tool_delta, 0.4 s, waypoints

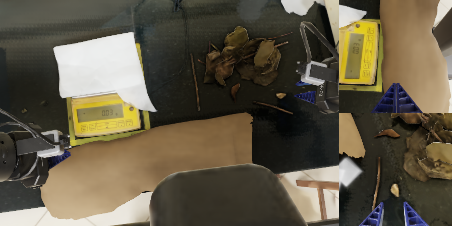R 309 908 233, -52 85 10, 18 0 98, 27. L -219 832 72, 56 82 11, 19 0 -98, 3. Camera 991, 0 98 19, 100 0 0

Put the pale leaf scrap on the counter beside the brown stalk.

R501500483500499500501 L501501500500500500499
